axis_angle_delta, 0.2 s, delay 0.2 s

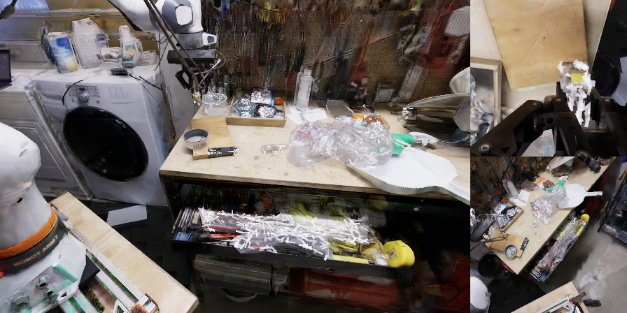R 602 92 130, 3 1 -100, -56 83 0, 25. Camera 22 -509 453, 64 48 -59, 59 -81 -2

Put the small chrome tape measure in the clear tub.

position: 12.2 3.8 -1.3; rotation: -0.26 0.46 -0.85 3.6; gripper: 0.0
